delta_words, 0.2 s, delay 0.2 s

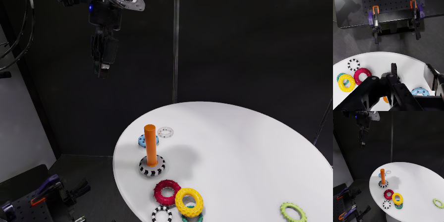R -181 136 467, -22 96 -20, -59 4 81, 44. Camera 535, -1 48 88, 100 1 0

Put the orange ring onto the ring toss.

R right 51 down 39 near 24 tipaway 2 cw 4 tipright 2 close 1
